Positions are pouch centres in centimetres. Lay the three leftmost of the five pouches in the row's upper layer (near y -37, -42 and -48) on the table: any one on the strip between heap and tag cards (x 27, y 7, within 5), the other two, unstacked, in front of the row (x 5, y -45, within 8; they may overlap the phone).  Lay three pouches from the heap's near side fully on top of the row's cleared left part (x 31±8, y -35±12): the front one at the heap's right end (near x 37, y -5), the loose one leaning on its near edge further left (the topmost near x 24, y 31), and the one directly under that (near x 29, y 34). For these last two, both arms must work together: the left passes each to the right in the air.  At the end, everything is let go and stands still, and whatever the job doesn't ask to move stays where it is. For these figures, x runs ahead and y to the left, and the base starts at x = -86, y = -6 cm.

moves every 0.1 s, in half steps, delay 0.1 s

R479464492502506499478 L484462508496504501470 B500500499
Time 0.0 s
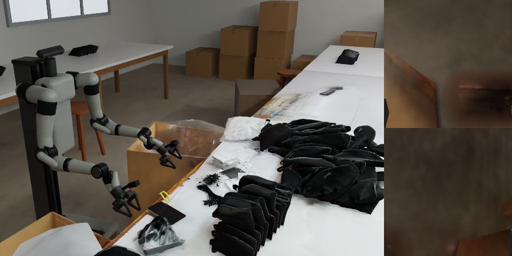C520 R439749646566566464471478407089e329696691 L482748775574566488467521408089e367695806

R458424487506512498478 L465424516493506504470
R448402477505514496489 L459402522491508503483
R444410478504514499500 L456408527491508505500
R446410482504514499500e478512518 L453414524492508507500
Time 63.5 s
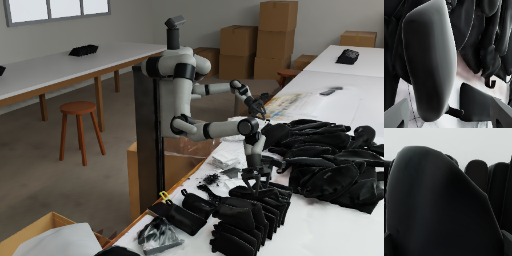C520 R563685573515589458446472421074e492640635 L600678771559548434493422437058e491648803

R494526485 L510520489496500501500
R492520484 L509514496
R491518490 L509508494
R494514493e503506510 L506506492498500499500
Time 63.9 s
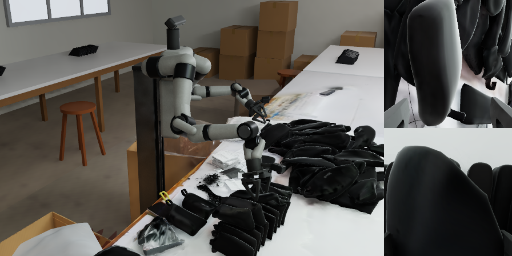C520 R562688571516589458445473421074e492640635 L601682770559547434495421439058e492649803

R496514491e504506509 L507506494
R497516497 L507508494
R497514495 L507508494498500501500
R496510493 L505504495
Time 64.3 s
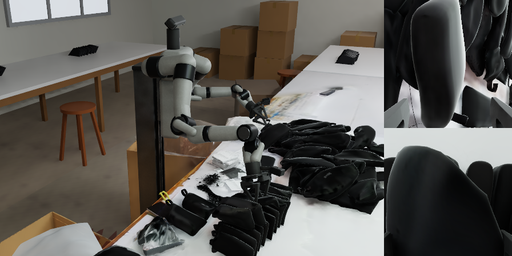C520 R561691570516589458446472421074e492641636 L601684770559547434495420440058e493649802

R497506495 L505500495
L503498495
L501498498
hold
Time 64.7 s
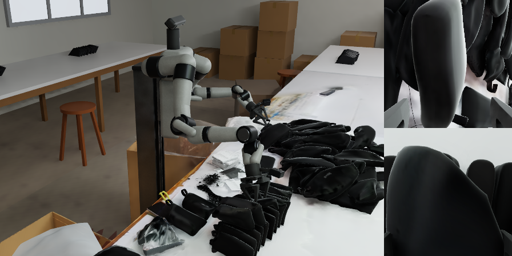C520 R561692569516589458446472421074e492641636 L602684769559547434496420440058e493649802

hold
L501496498
L501498498
hold
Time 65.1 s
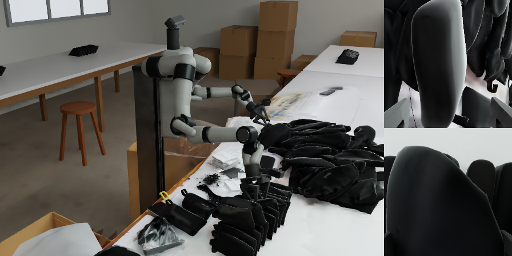C520 R561692569516590458446473421074e492641636 L602684769559546434495420440058e494649802

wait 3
R500500500500500500516 L512510489
R500500500500500500516 L524522479
R495476512500500500515 L530524472
R491454521 L532518473
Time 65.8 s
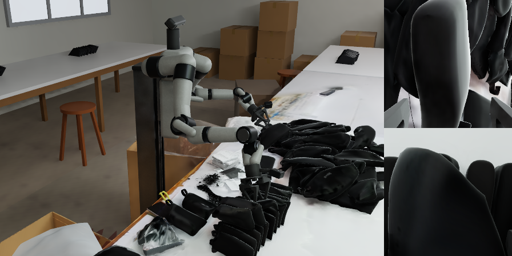C520 R560691569515590458445473421088e492642636 L605688765559547434496420440058e497650801

R496460518 L520506482
R493470514500498494500 L521506484
R487472514501500489500 L524514479
R490476511500498492500 L517510479
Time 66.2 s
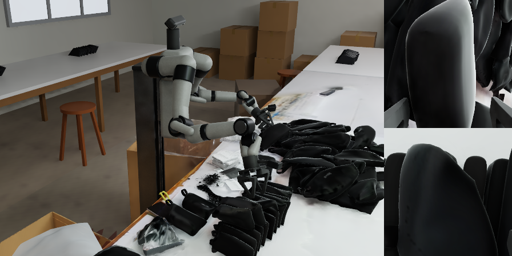C520 R559682572520588458444475421088e489644637 L610692761559547434496420440058e501650800

R495486512504496484500 L509498494
R493484512506496474500 L504496501
R489480507503496470500
R493488512504494476500
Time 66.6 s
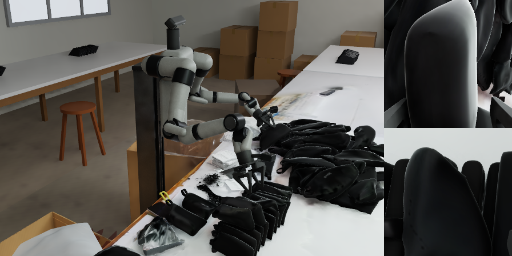C520 R558678572535585460442485420088e482647638 L611692760559546434495420440058e502650799

R495494514503494481500
R496490509503496481500
R496488509503496481500
R496488509503496479500
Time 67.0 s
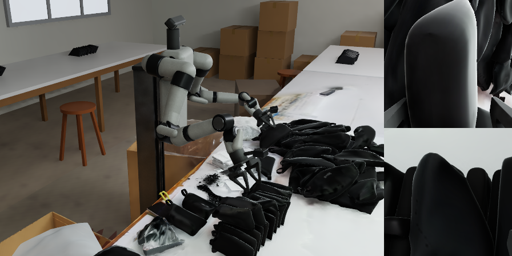C520 R556676573547580462443495418088e476650641 L611692760559546434495420440058e502650799

R499492511502496485500
R499500511502498493500
R504498509
R506496507
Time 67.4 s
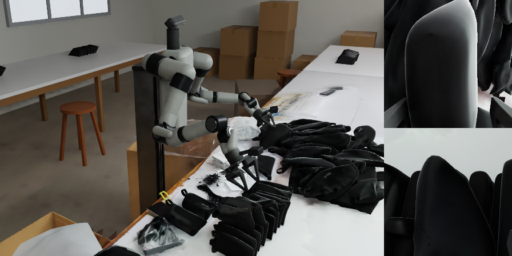C520 R555675574552577463444499417088e473652643 L611692760559546434495420440058e502650799

R506498507
R506498507
R503498505
R501498504
hold
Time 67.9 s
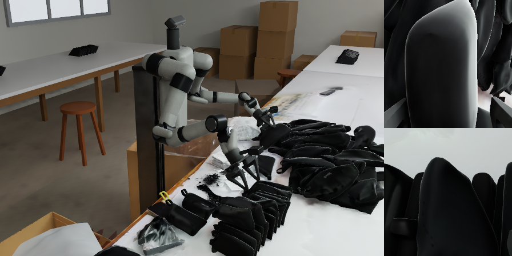C520 R556675574553577464444499417088e473652643 L611692760559546434495420440058e502650799

hold
hold
L500500500499502498460
L500500500499502498460
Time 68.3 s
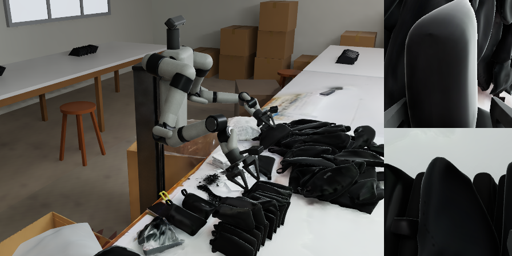C520 R556675574553577464444499417088e473652643 L611692760559546433495420440044e502650799

L498498501500500500460
L500498500500500500464
L498500499500500500464
L498498499500500500464
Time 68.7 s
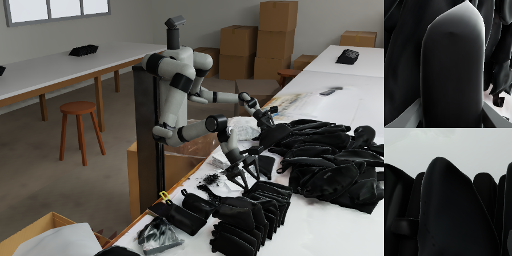C520 R556675574553577464444499417088e473652644 L611692760559546433494420440037e502650799

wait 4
R501498510506500490481 L492470500
R502496522511500480481 L486440502
R502498522511500480490 L488438501
R502500524511498480500 L484450477495504503490
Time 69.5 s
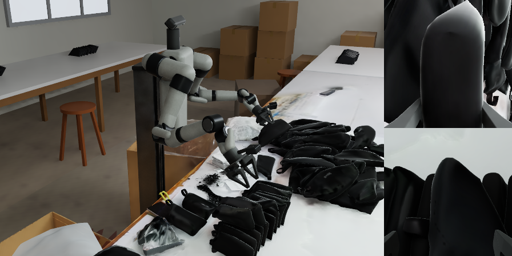C520 R556675578560573468445510417068e472654647 L610683761560546434494421439037e501651799

R502496524512498476500 L478454456489508507490
R500498523511500480500 L482454453489508505490
R500502523512500482500 L486470448487508505490
R502496522511498479500 L489480433485510506490
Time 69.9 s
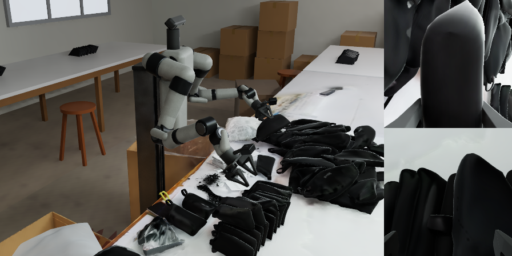C520 R557674583571566475448524418068e470657652 L606676753555544429496417445037e501652797

R499496521513498478500e483508523 L486484421483512506490
R500500515509500487500 L492484453488506503490
R499502511507500488500 L494484454489506505490e512486513
R500498515508500483500 L492486438487508507490e520482520
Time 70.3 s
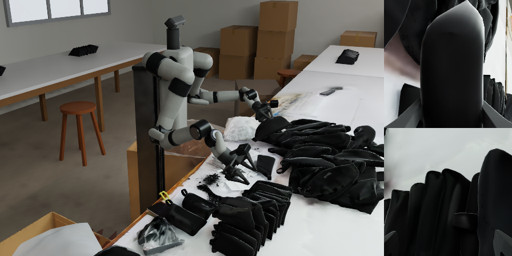C520 R557673586579558480453536420068e468659657 L604674740549539422497411454037e503653795

R498500523511500480500 L487486427486512508490
R500500515507500488500 L498484459490506503490
R499498513507500488500 L499486457490506503490e521484511
R502494516510500481500 L497490441487508505490e528480513
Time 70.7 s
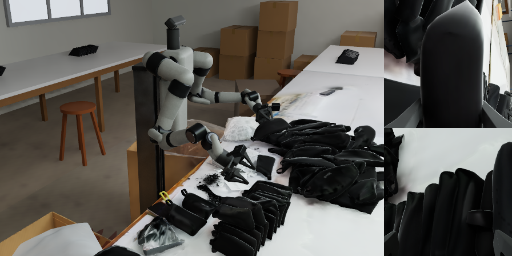C520 R557673590585551483457546422068e467661662 L602672729543535417498408460037e506651796

R502498522513500478500 L493488425484512508490
R497502513507500488500 L502490460489504505490
R499500519510498491500 L505488455490502503490e523486502
R502494531513496488500 L503492441490504503490e532484502
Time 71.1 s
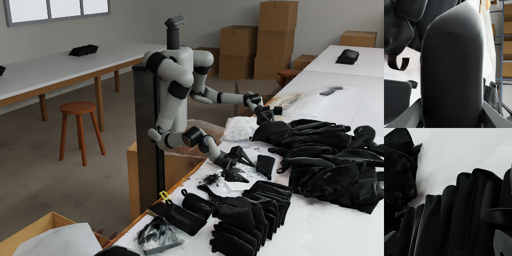C520 R557673593590542487463555425068e467662666 L601672717538530413500406467037e511649796

R502496541517496485500 L497490426490508503490
R498502525513498493500 L506490459
R499504529515498494500 L507490455496500501490e527488493
R502500539519496493500 L505498441495502503490e534486489
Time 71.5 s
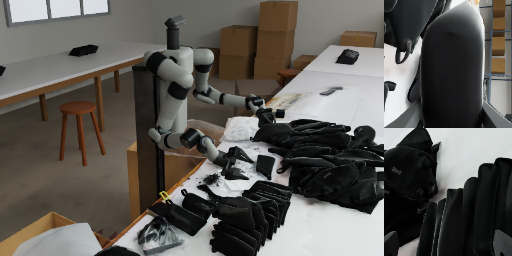C520 R557673600593537493469565431068e467663670 L600670706534527410501404472037e516648794

R505498550520494491500e499502521 L502496429494504502490
R501500529513496495500e492500510 L512492460
R499506529514496496500 L508492452494502500490e531488484
R502508541517494495500 L507502438495504503490e538486478
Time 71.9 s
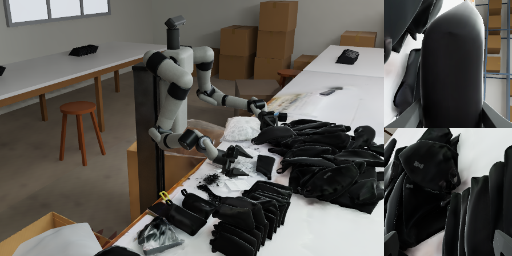C520 R558672607595532501476574437068e467664674 L600671694532524408502403475037e521648789

R505508550523494492500 L506498428494504502490
R505504534515496494500 L511490456
R507502535513496495500 L508490450494502500490
R508500546517494494500 L507500438496504501490e535488466
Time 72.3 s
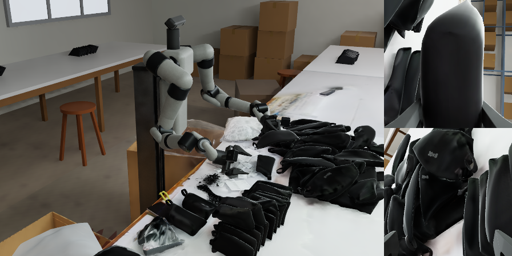C520 R558673614596527506481582445068e468664678 L601672684530523407503403477037e527647783

R508504556523492492500e493500520 L504496420492504502490e540486455
R504504532515496496500e485500506 L508486450494502500490
R502508531514496496500 L513490453496500499490
R502510539517496495500 L509500440496502501490
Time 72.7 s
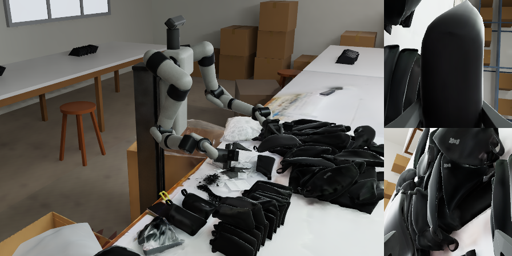C520 R559672623597521513487588455068e468664681 L602672673528521406504402479037e532646776

R505508552523494492500 L502498421492504502490
R503506534515496496500 L501488446492504500490e524486465
R504506538517494495500e484500508 L503488479e516486492
R503506528512496497500e474498496 L506494500e509490502
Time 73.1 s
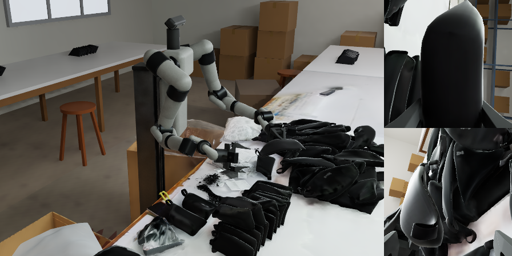C520 R560672631597513519494594466068e467665685 L601672661525518405504402483037e535645769

R502514531514496498500 L507502504
R498512517508498500500e483498498 L505500503e502498499
R503508526512496497500 L504496501
R500510516508498500500
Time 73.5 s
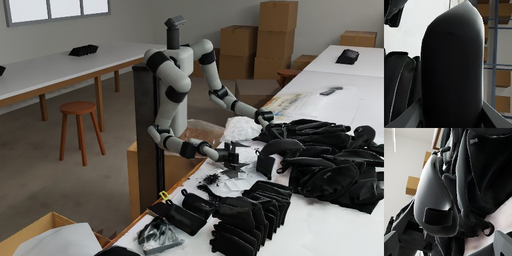C520 R560672636597508522498596473068e464665686 L602672662525518405504402482037e535644770

R502510522510496499500
R505506526512496497500e484498502
R503508528512496497500e482498501 Le510488506
R499514519509498502500 Le510486508
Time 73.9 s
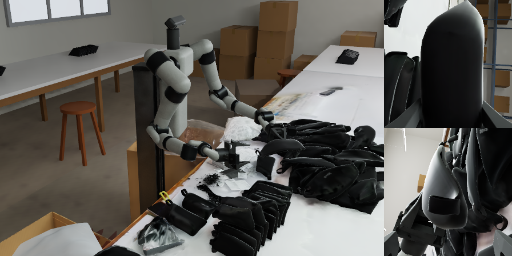C520 R561672640597504524502598479068e463665687 L602672662526517405505401484037e536644770

R500510516509498502500
R502506516508498498500
R503508518508498498500e485498498
R501508518508498500500e482498496
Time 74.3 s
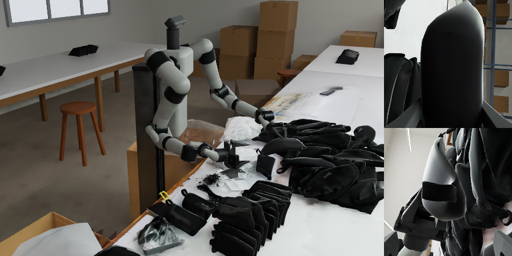C520 R561673643597501525503599484068e461664688 L602671662526517405504402483037e537643770

R499508513506496500500
R501508504 Le508486506
R502506501 Le510488506
R503502503
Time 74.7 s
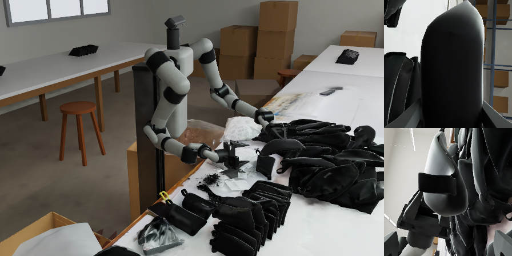C520 R561674644597501526503599486068e459664687 L601672661525518405504402483037e537642771

R501502504
R503502503
hold
hold
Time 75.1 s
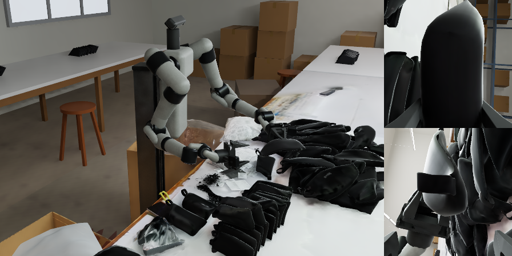C520 R561675645596501527503599487068e459664687 L602672662525518405504402483037e538641771

hold
hold
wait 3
R527500507
R554500515
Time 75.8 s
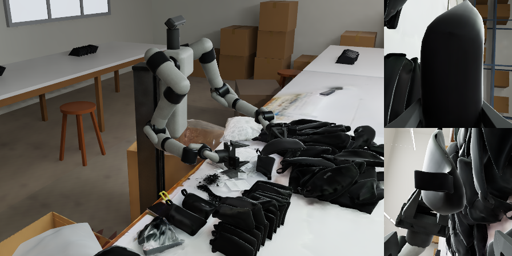C520 R562675645596501527503599487068e460664687 L602672662526518405504402483037e538641771

R542496510
R534494503
R521502501e505500495 Le500498500
R527504507
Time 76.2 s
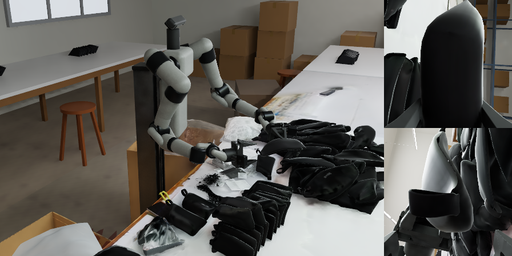C520 R570675648596500527504599488068e464665686 L602672662526518405504402483037e538641771

R530500505
R524498506
R521498501
R521502503
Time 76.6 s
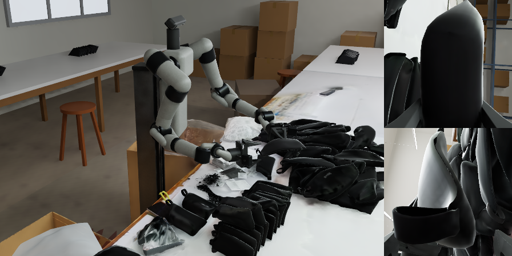C520 R575675649596500527503599487068e466665686 L602672662526518405504402483037e538641771

R522500505
R519498501
R517500502
R511500501e498498494 Le500498500
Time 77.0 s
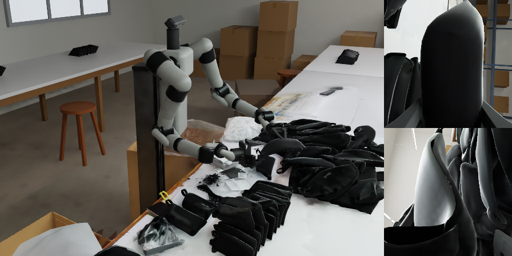C520 R578675650596500527503599487068e468665685 L602672662526518405504402483037e538641771

R511500501
R511502501
R513502503
R508498500
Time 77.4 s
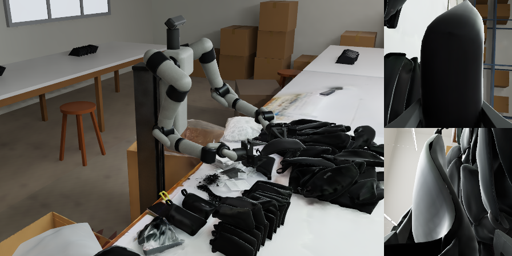C520 R581675650596500527504599488068e469665684 L602672662526518405504402483037e538641771

hold
hold
hold
R499500498499502502460
R499500498499502502460
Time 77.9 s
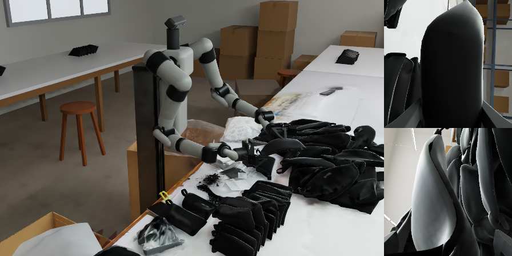C520 R581675650596501527503599487055e469665684 L602672662526518405504402483037e538641771

R499498498498502501460
R502496499498500499465
R500496500500500500468
R500498500500500500468
